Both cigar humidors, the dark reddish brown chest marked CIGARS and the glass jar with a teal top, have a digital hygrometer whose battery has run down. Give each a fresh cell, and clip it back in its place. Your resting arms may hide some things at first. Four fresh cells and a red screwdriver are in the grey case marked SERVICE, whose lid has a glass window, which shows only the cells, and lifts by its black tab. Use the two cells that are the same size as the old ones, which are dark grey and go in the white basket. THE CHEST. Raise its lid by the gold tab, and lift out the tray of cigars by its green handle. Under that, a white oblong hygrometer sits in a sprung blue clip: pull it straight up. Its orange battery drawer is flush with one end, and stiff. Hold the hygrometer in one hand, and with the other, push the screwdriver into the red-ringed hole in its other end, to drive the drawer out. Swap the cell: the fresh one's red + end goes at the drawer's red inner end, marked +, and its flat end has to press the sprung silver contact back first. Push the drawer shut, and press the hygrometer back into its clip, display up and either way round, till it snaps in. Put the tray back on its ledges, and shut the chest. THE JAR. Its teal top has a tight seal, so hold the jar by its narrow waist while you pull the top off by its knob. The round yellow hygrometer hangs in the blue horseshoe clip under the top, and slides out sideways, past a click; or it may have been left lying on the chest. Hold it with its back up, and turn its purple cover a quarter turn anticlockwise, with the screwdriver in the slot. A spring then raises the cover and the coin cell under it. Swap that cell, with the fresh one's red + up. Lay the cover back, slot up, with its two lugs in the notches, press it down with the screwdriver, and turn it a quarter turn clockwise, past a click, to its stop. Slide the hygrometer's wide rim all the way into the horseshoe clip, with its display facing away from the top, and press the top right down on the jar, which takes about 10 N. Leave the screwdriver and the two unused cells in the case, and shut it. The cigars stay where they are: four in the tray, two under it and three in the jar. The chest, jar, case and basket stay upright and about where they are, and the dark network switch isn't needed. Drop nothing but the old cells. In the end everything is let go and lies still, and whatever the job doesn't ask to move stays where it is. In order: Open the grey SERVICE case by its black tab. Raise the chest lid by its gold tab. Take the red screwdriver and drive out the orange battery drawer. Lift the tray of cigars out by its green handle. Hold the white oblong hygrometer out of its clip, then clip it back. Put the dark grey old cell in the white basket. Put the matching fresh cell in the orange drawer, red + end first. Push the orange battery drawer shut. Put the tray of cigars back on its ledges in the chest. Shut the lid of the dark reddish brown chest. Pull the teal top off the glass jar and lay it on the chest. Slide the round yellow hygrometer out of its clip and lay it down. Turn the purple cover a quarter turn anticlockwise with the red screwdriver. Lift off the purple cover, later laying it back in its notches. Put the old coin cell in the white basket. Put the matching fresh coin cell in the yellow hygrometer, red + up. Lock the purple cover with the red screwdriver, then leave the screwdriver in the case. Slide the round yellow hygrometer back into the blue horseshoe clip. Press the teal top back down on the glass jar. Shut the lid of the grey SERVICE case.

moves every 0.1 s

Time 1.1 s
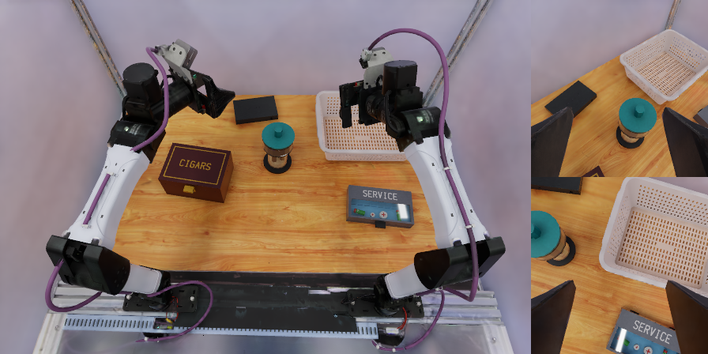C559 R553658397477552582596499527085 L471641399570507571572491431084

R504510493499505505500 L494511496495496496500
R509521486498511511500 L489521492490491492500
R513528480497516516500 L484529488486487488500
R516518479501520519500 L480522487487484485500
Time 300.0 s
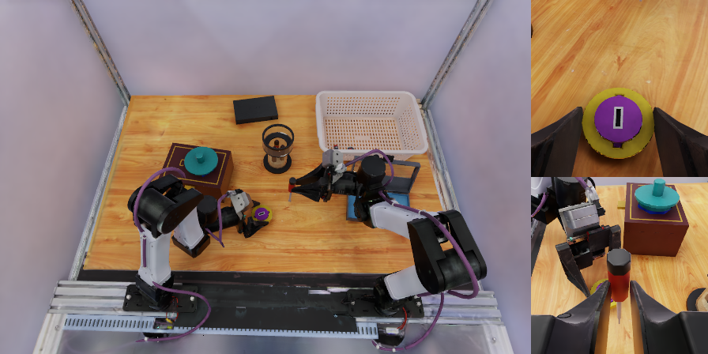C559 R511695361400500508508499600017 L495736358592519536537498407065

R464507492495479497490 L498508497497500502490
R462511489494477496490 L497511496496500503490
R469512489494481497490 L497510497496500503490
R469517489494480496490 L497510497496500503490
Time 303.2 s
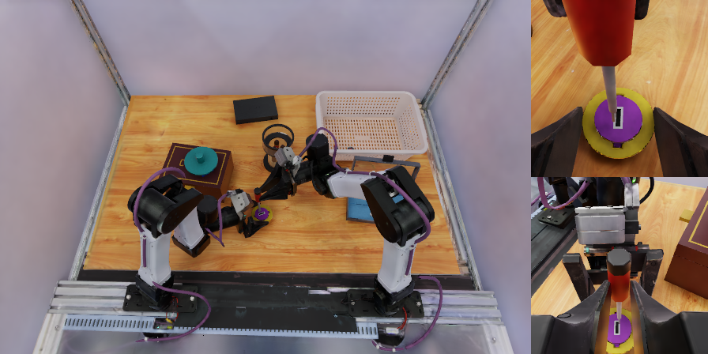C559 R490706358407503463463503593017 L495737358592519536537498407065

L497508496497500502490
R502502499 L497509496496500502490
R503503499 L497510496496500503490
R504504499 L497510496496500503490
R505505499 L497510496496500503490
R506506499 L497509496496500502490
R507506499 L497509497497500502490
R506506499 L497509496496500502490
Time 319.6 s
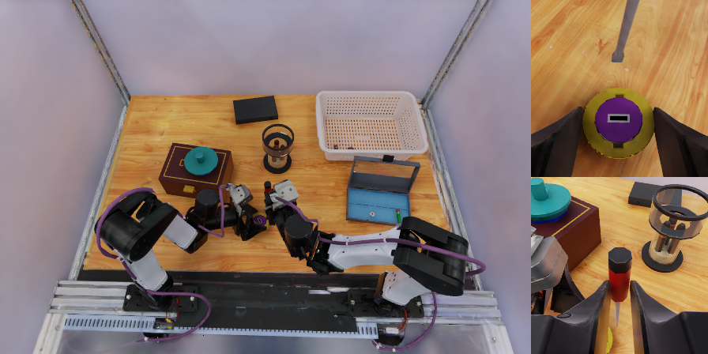C559 R498699361458507591591498542018 L494734352590531530539472412065

R531507503485488480490 L517452496482503481490
R533513502483487478490 L517446502482503481490
R534514501482486477490 L516442505482503480490
R535508501483485478490 L513439510482503481490
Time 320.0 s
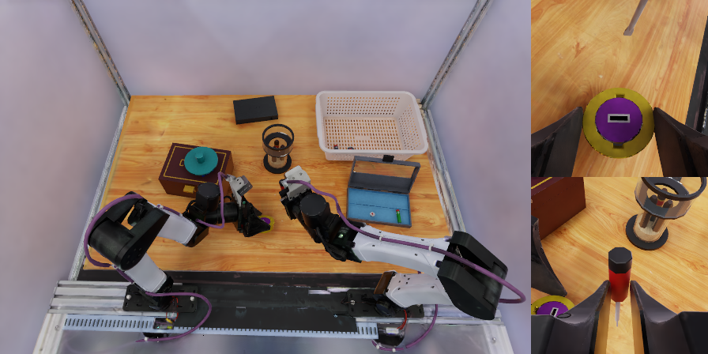C559 R510703364453530583585489552018 L497728350593529523536447423065

R537502501484484479490 L511439511481503481490
R539500501485484479490 L510438512481503482490
R541500501485483479490 L509437513481503482490
R527498497489486485490 L507446509489504484490
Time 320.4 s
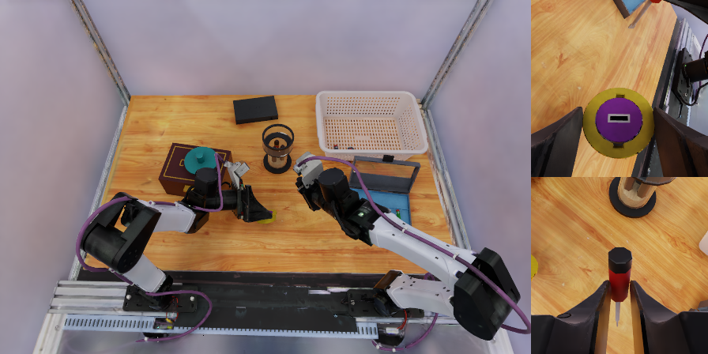C559 R523706367453552571577484562018 L498718353595525518531425441065

R528498497490485485490 L506445511490504484490
R530497497490485485490 L505443512489504484490
R525493500493487488490 L505447513493504486490
R530494504493488487490 L505444516492503485490
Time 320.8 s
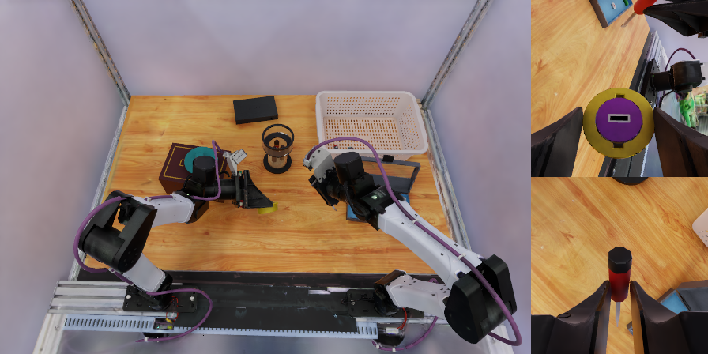C559 R533707367454565560568483571017 L499710356597521515525414456065

R531500502491486485490 L504446514489504486490
R525500502492487487490 L503452512492504487490
R532500505492488486490 L502451515491504487490
R533501503491485485490 L501451516488504487490
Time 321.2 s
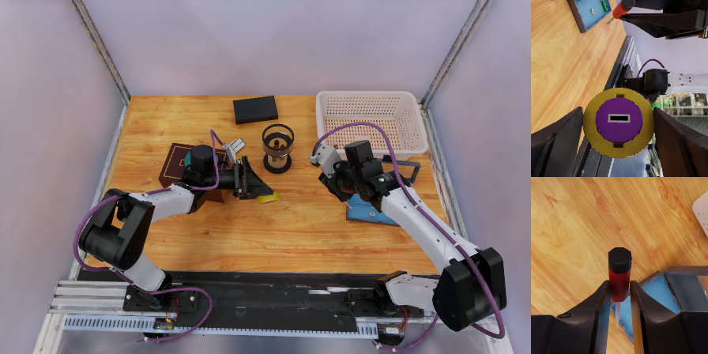C559 R542710368458577548559484579017 L500702360598516512519406472065

R526499502493487487490 L501457513492504488490
R531502504492487486490 L501453516491503487490
R533505502490485484490 L501451515489504487490
R526502503493487488490 L501455513493504488490
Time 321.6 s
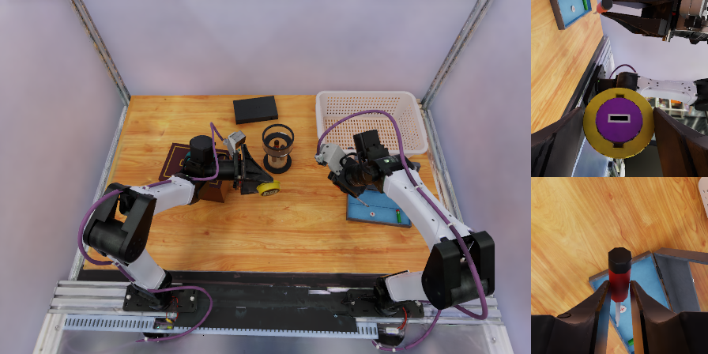C559 R550712369463585537550485585017 L500696363599513510514402489065

R531505505492488486490 L501450517494503487490
R532509502490486484490 L501447518495503487490
R537512506488485482490 L505451518497503488490
R541518508487485479490 L508456517501503489490
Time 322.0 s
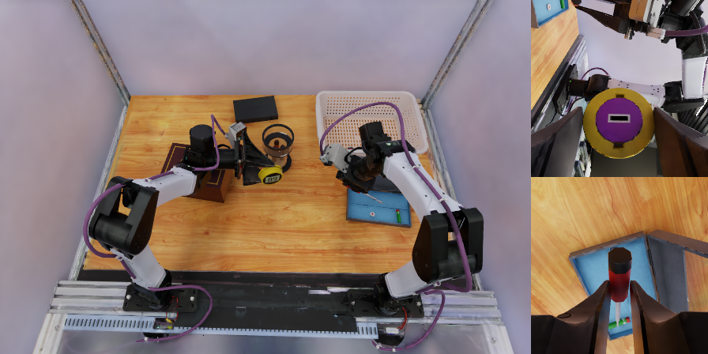C559 R561718372472594521539491592017 L501688370599508508507401508065

R532511503491488483490 L506465509505503491490
R528510502491488483490 L504471503508503492490
R525508503493489484490 L502473500511503493490
R525509506493490484490 L501473499513503493490
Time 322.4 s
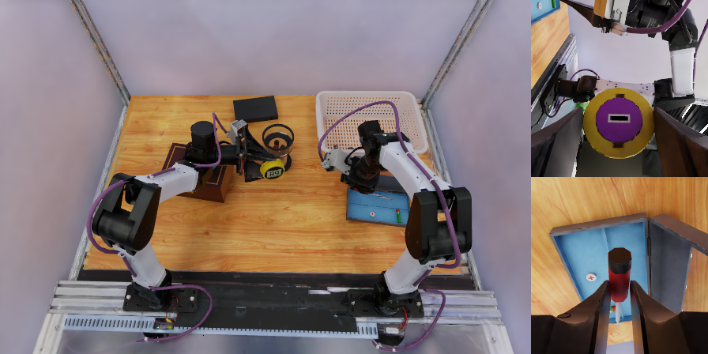C559 R566724373481598511529495596017 L502686372599507509506401515065

R521506503494492487490 L500474499514503493490
R519504503495493489490 L501474499514503493490
R517500504496494490490 L501475499514503494490
R516501504497494490490 L501479500513502494490
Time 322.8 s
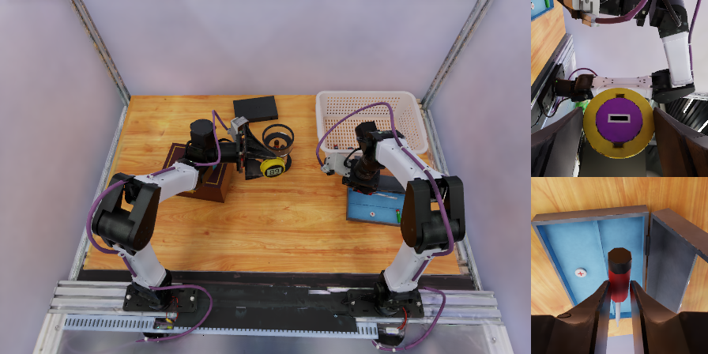C559 R570729374489599504522499598017 L502683372600504507503401510065

R515502503496495490490 L500484500511501496490
R514501502496495491490 L499489499508500497490
R513500502497496491490 L499493500505500498490
R512499502497496491490 L500495500504499499490
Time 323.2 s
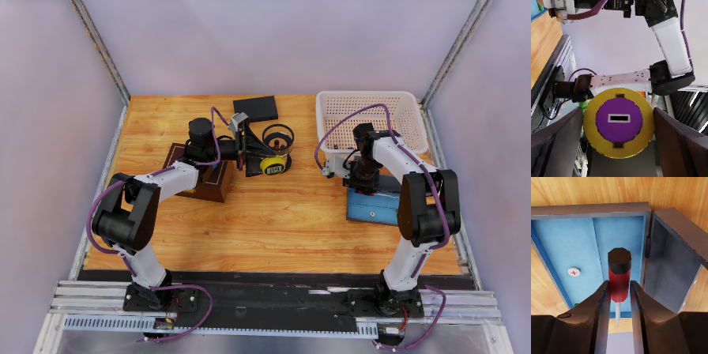C559 R573732374494600500519501598017 L503680372600501506501400504065

R512499502497496492490 L500496500
R510496502497496493490 L500498500
R508494502498497494490
R507492501499498495490
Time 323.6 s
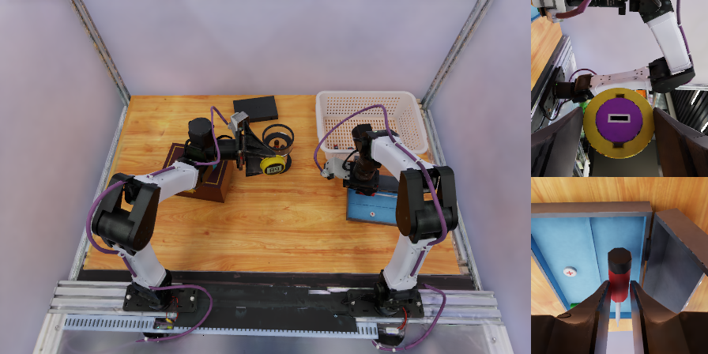C559 R573734375496600498517502598017 L502680371600500506500400503065

R507491500499498495490
R506491500499498496490
R506491500499498496490
R505493500499498496490 L500503501
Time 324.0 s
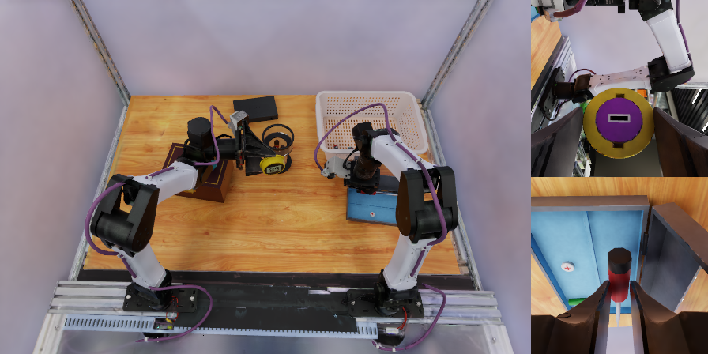C559 R574732375498600498517502599017 L502679371600500506500400502065

R504496498499499497490 L500503501
R502498497 L500503500
R501499498 L500503500
L500502500
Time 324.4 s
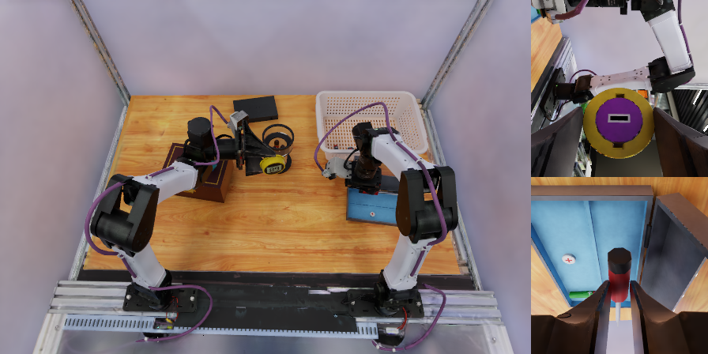C559 R575731375501600497516503599017 L502679371600500506500400502065

L500502500
hold
R499500502
hold
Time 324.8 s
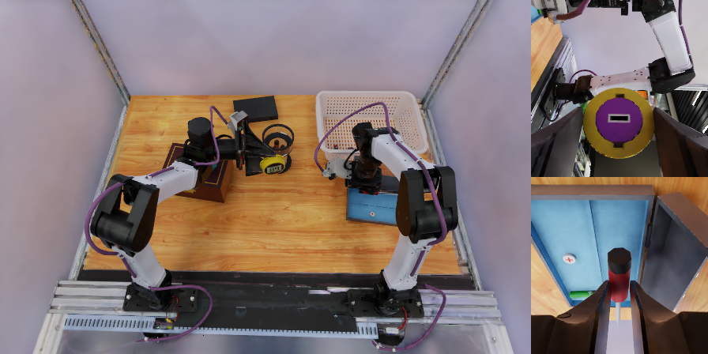C559 R576731375501600497516503599017 L502679371600500506500400502065

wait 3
R498506498501501503490
R498512496501502505490
R497514495501502506490
R497517493501502506490
R498515494501502505490
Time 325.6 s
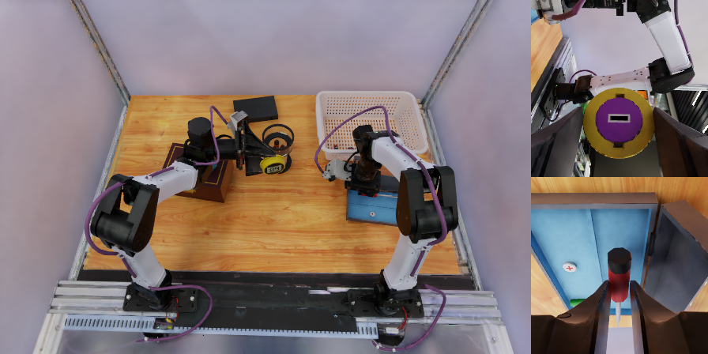C559 R575734374499600497516503599017 L502679371600500506500400502065

R498514496501502504490
R498510497501502504490
R498510499501502503490
R498512498500501503490
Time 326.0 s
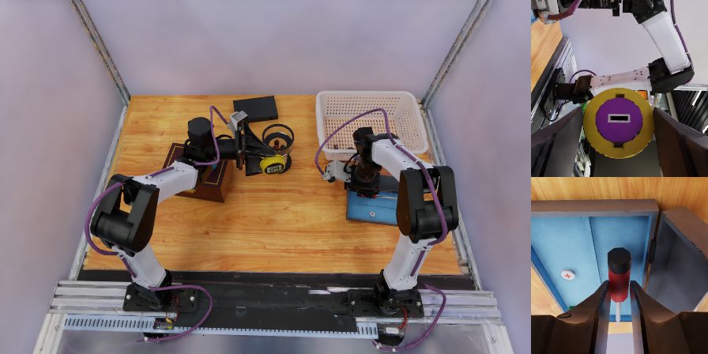C559 R575736374497600498517502599017 L502679371600500506500400502065

R498513497
R498513496499501502490
R499512494498501502490
R499511493498501502490
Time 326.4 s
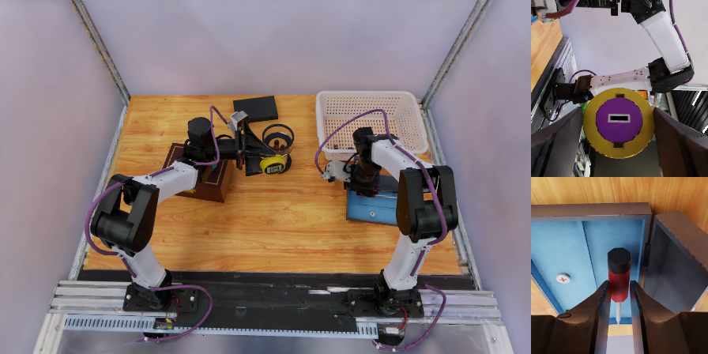C559 R575737375497600500517500599017 L502679371600500506500400502065

R499510493497501502490
R499510493497501502490
R499510493497501502490
R499509493498501502490
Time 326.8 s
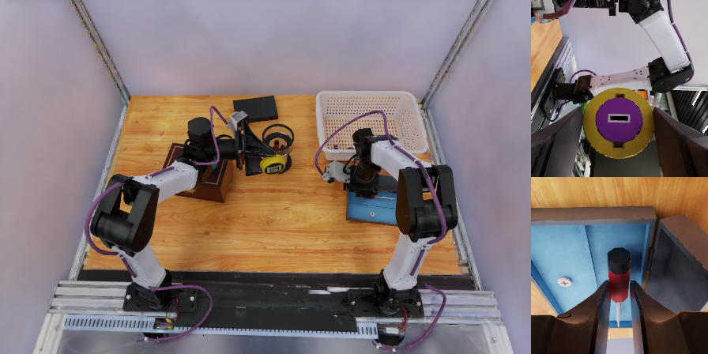C559 R575738374497600499517502599017 L502679371600500506500400502065

R500506495
R500502499
hold
R499499502
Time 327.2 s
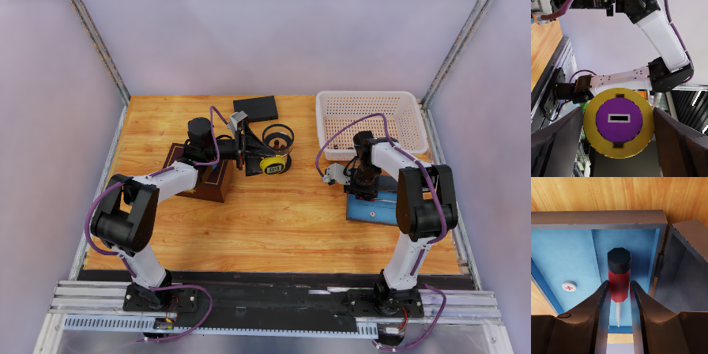C559 R575740373495600498518503598017 L502680371600500506500400502065

R499499501
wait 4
R500499500500500500514
R500499500500500500511
R500499501500500500510
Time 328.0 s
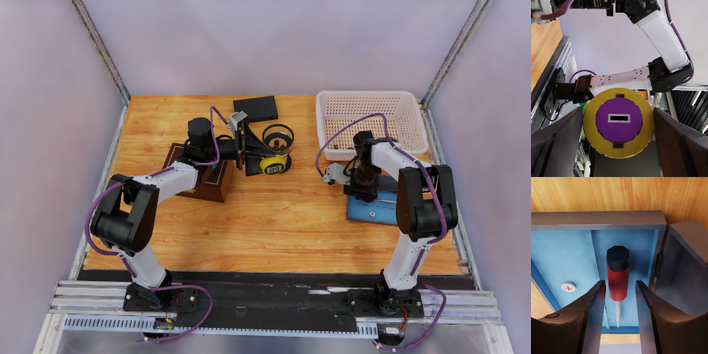C559 R575740373495600498518503598028 L502680371600500506500400502065

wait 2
R500499501
R500490502
R500481502
R500473502
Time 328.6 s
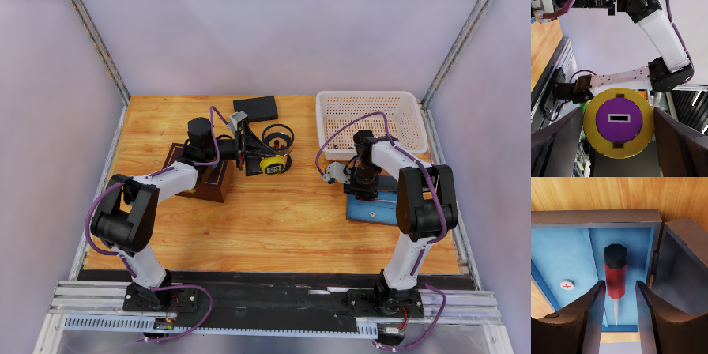C559 R574738374495600498518502598028 L502680371600500506500400502065

R500467500
R496465495504504505500
R491462493509508510500
R485460491514512515500
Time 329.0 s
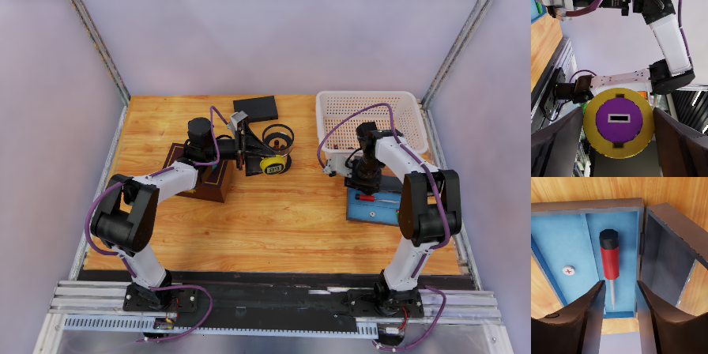C559 R573732376492600502519500598028 L502680371600500506500400502065

R482463489515515517500
R477470488515515519540
R473473492515516520540
R469475494516516520540
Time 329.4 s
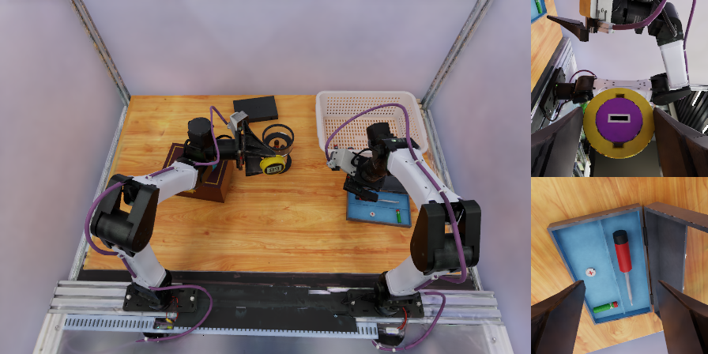C559 R569721372479596518533490594066 L502680371600500506500400502065

R465473496517516520516
R461472496518515521511
R457471496519515521500
R455471497519515521500
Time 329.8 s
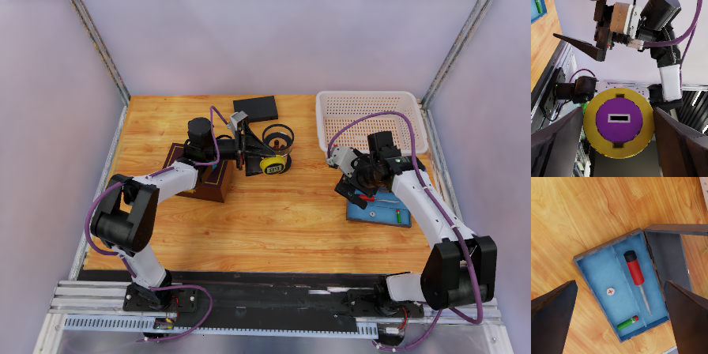C559 R558713368466586539550482584081 L502680371600500506500400502065

R455470498519516521500
R455470499519516521500
R457470500520518521500
R471476504515516516500
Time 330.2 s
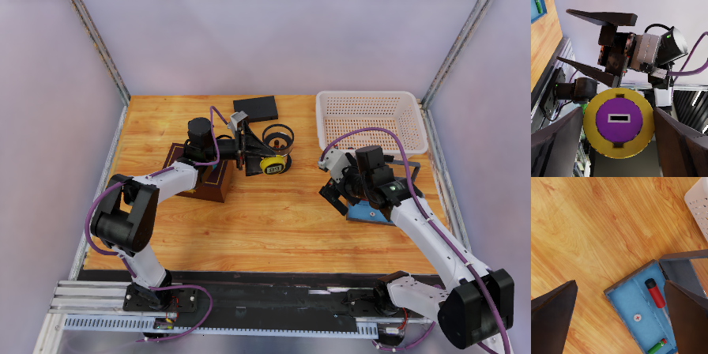C559 R544706364457572554562480576081 L502680371600500506500400502065

R473475505516517516500
R472473506517518516500
R477479505514515513500
R473474503516515515500
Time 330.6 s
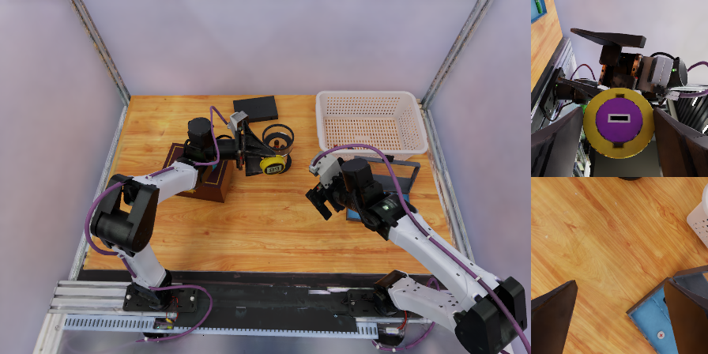C559 R535702362454561565570481568081 L502680371600500506500400503065

R473469506518519517500
R478475505516517514500
R474471503517517516500
R476467506518520518500
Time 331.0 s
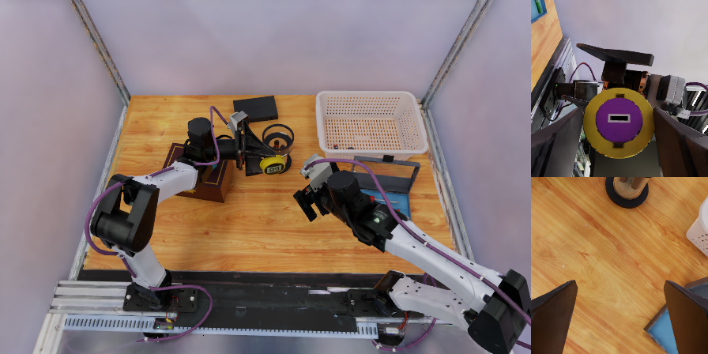C559 R526697360455549575578481559081 L502680371600500506500400503065

R482471506516518516500
R477470503517518518500
R478470504517520519500
R483476504515518516500
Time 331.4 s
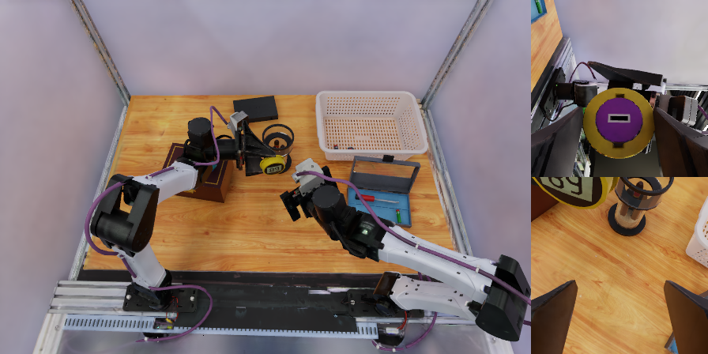C559 R516691358458534584585483550081 L502680371600500506500400503065

R481474502515517517500
R487473505514518517500
R486472503514518517500
R490477501511514515500
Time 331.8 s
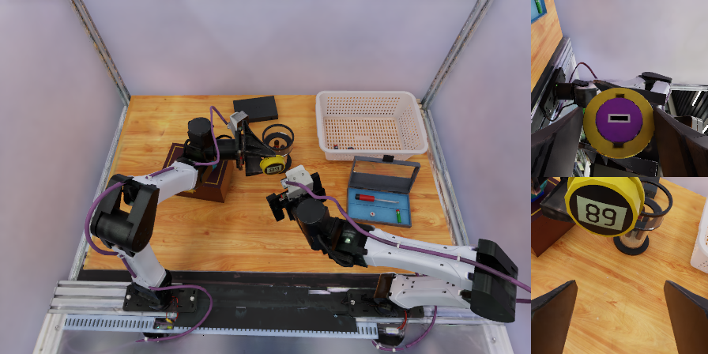C559 R509688357463521591591486540081 L502680371600500506500400503065

R487472500513516518500
R482466498516518521500
R485471498514515518500
R494475500510512514500
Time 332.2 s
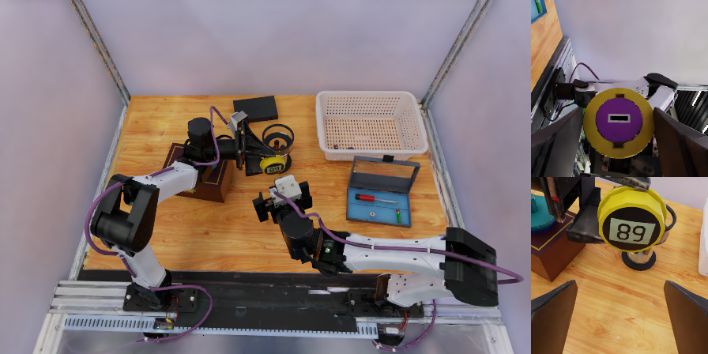C559 R502685356469508595595492531081 L502680371600500506500400503065

R507474503507510512500
R509476503505508510500
R508482502503506507500
R506485501502504505500
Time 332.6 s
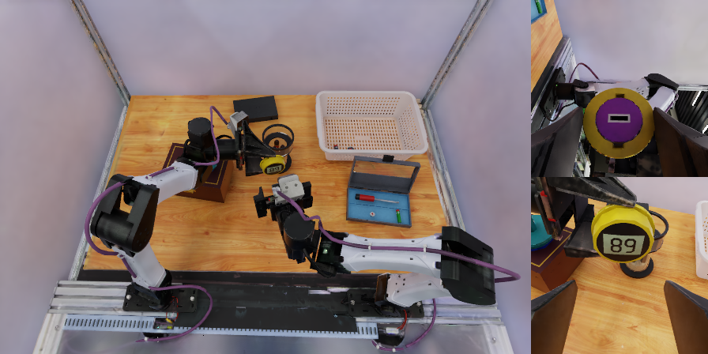C559 R503682357474503597597496526081 L502680371600500506500400503065

R505487501502503505500
R503489500502502504500
R501491500501501503500
R499495500
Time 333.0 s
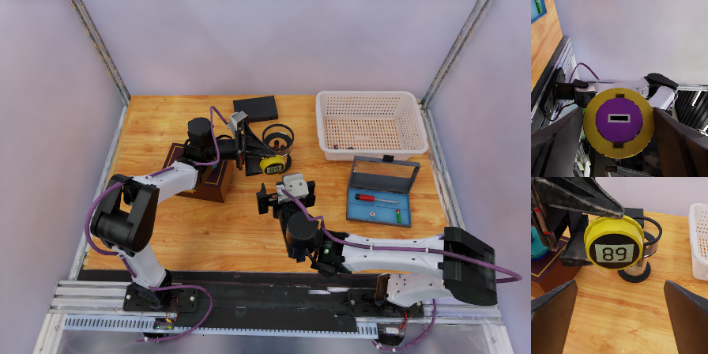C559 R504679357477500597597500523081 L502680371600500506500400503065

R498499499
R498502499
R499504499
R499504499
R499504499
R499504499
R499504499
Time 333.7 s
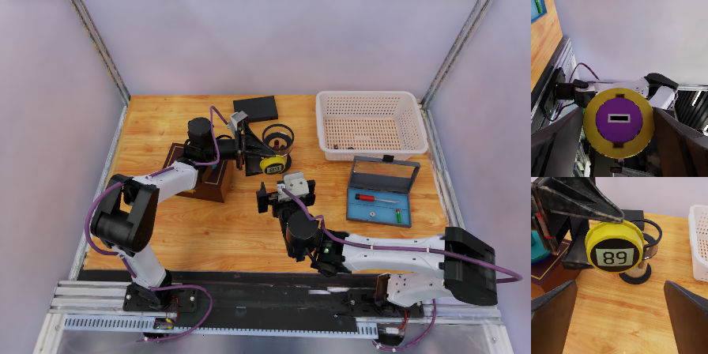C559 R504678357478500597597500522081 L502680371600500506500400503065

R499503499
R499503499
R499502499
hold
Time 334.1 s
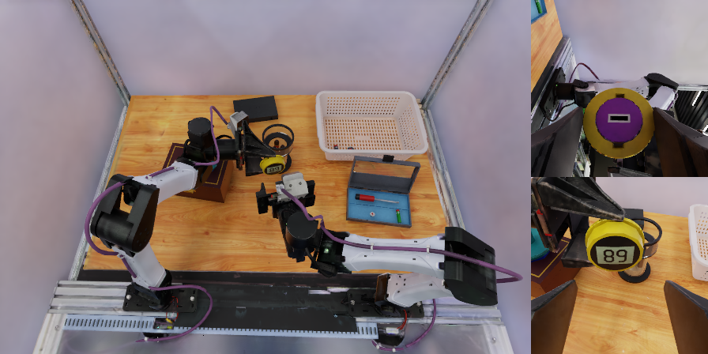C559 R504678357477501597597499523081 L502680371600500506500400502065

hold
R498501505500499501500
R496500510
R494500514501498502500
R492499518501497503500
R492499520501498503500
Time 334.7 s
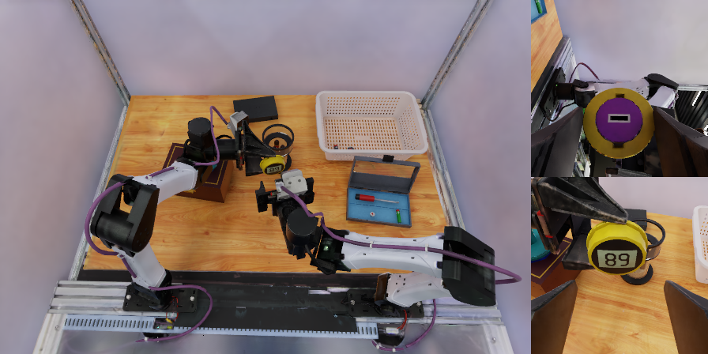C559 R503679359475501597597499525081 L502680371600500506500400502065

R491498519501498503500
R491495517501499503500
R491494515501499504500
R493494514501500504500
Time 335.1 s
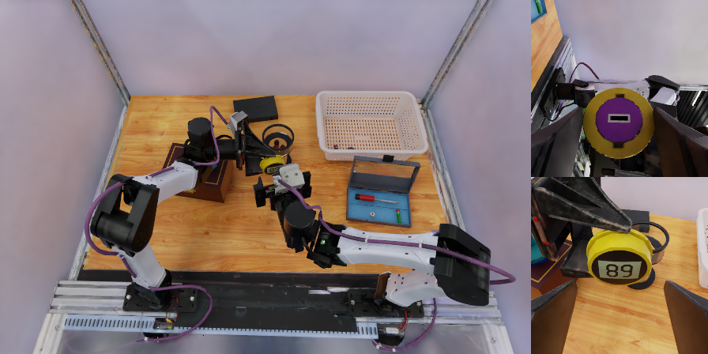C559 R502679363474501596596499526081 L502680371600500506500400502065

R494495514501500503500
R495495515501501503500
R495495515501501503500
R495496512501501503500
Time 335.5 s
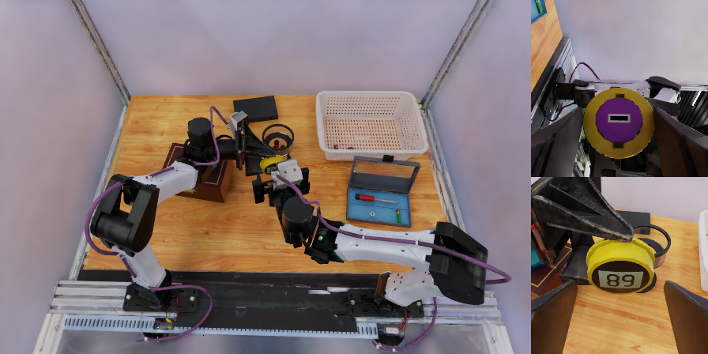C559 R501679365474502596596499526081 L502680371600500506500400502065

R496496509501500503500
R497496507501500503500
R498495507501501504500
R498495507501501504500
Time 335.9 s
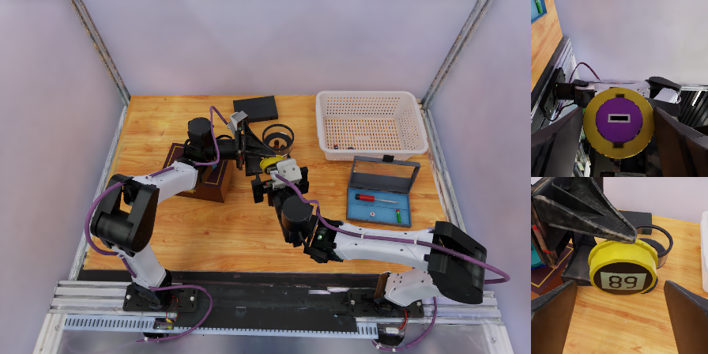C559 R500679365473502596596499527081 L502680371600500506500400502065

R499495508501501503500
R499496507501501503500
R499497504
R498498501
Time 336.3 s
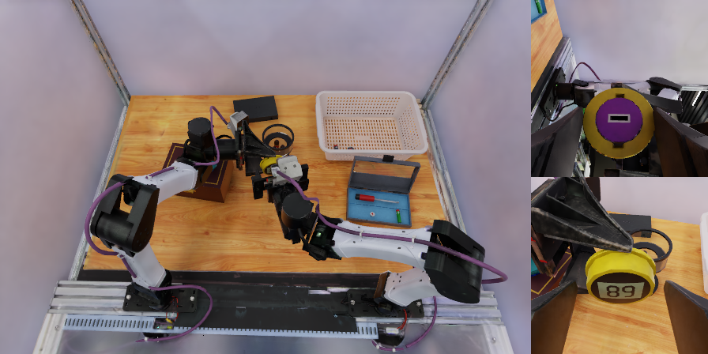C559 R500678367474500597597501526081 L502680371600500506500400502065

hold
hold
hold
hold
hold
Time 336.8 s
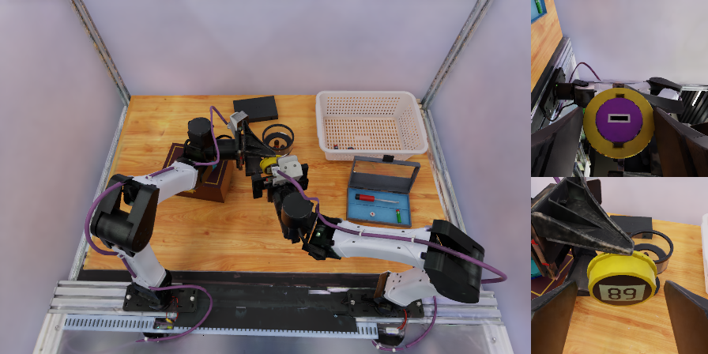C559 R500678367474500597597502526081 L502680371600500506500400502065

R500501500500500499460
R500501500500500499460
R500501499500500499460
R498501499500499500460
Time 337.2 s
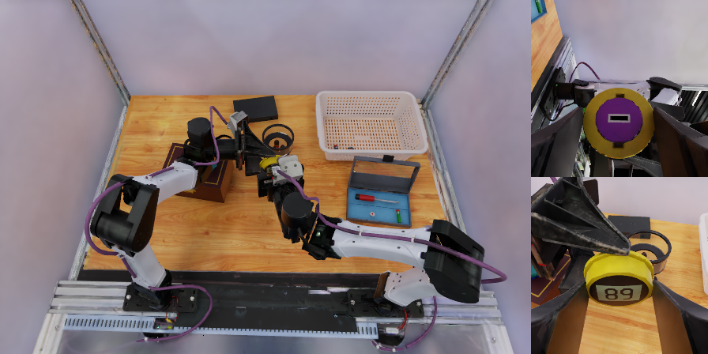C559 R501678367475500597597502525058 L502680371600500506500400502065

R498501499500499500460
R499501500500499500460
hold
hold
hold
R499501499
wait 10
L500500500500500500520
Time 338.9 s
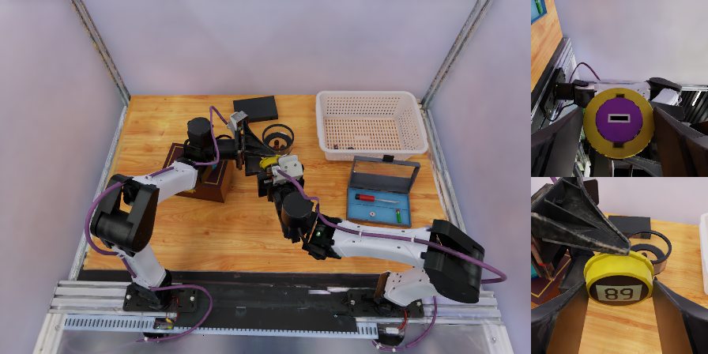C559 R501678368475500597597502525058 L502680372600500506500400502065

L500500500500501500520
L500500500500501500519
R504500501
R506500502500505500490
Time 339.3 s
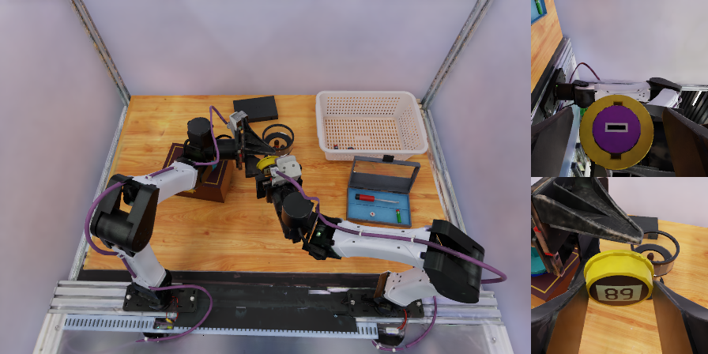C559 R499678367470500595595502530058 L502680372600500507500400502084

R507500502500505500490
R506500502500504500490
R505500501500504500490
R504500501
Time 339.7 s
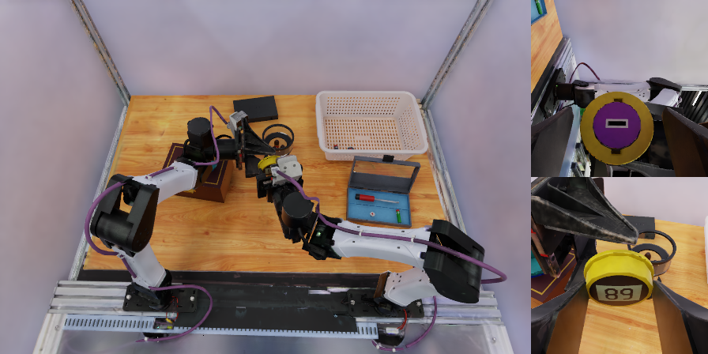C559 R500678367473500596596502527058 L502680372600500507500400502084

R502500501 L493500504
R501500500 L485500509
L476497513503500501500
L469493518507498502500
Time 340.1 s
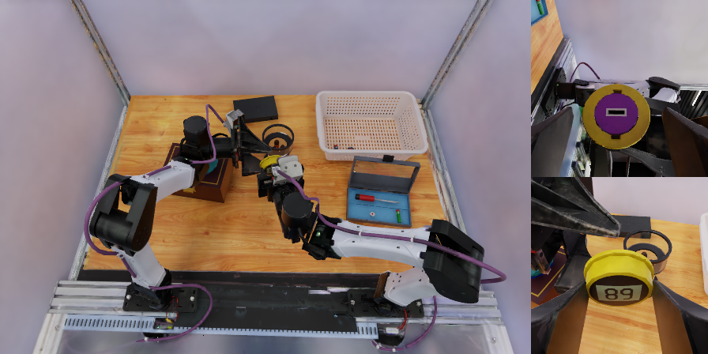C559 R501678368475500597597502525058 L498679374600500508500400502084

L465488519513497505500
L464484516518497507500
L465480512522497509500
L465478509525497509500
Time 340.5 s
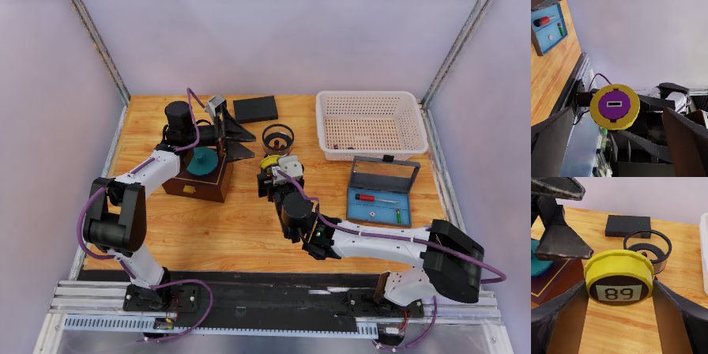C559 R501678368475500597597502525058 L488675381599505514507401487084

L467482507525497510464
L467487506524497511464
L468491505524497511474
L469492504524497511500
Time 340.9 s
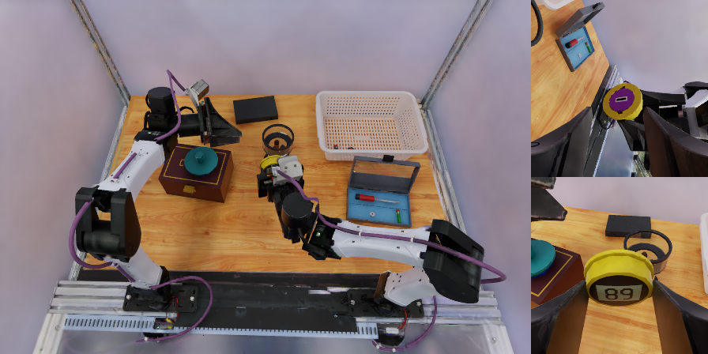C559 R500678368475500597597502525058 L479671385597510521517408465049

L470492502525496511500
L471493503526495511500
L471494503527495511500
L471494505528494511500
